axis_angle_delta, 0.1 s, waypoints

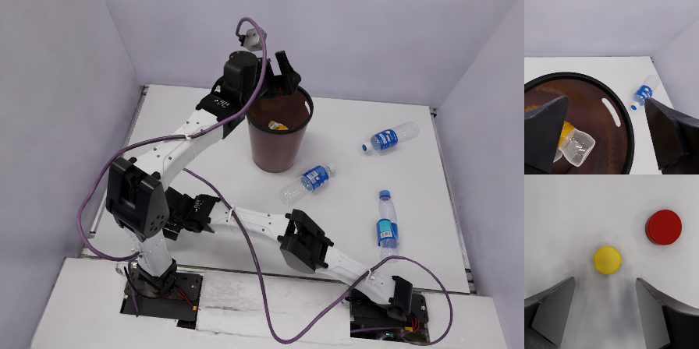R 180 335 35, 19 69 -70, 98 -15 12, 64. L 485 28 339, 87 -46 -17, -33 -80 50, 85. Camera -142 38 900, 51 3 -86, 9 -100 2

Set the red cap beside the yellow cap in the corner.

right position: 0.6 -0.4 7.2; rotation: 0.95 -0.32 0.05 4.1; gripper: 8.6
left position: -0.7 1.4 -0.3; rotation: -0.30 -0.55 0.78 0.4; gripper: 8.5
